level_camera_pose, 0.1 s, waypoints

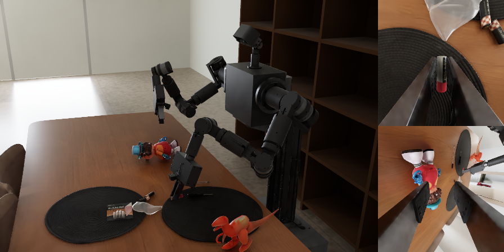R -139 655 1894, 16 65 -75, 14 -76 -63, 34. L -55 796 1378, -35 92 -17, -42 1 91, 13. Camera 845, 0 34 94, 100 0 0
R465664723516565425514424437034 L486699594465592483458501591013

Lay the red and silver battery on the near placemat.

L488706594465592483458501591005
